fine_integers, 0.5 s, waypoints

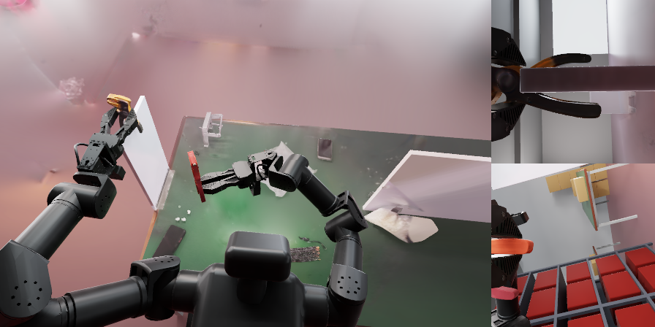R 329 188 400, -41 91 -1, -88 -40 24, 19. L 497 453 549, 100 -4 -1, 4 100 3, 45. Camera -127 22 1222, 57 3 -82, 9 -100 3
32926,18806,40038,-14451,11948,16763,1926,49686,45254,54866,594,15784,-81,4454

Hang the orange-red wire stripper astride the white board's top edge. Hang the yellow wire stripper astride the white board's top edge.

32936,18794,40018,-14450,11912,16771,0,49632,45336,53798,565,15819,-110,0
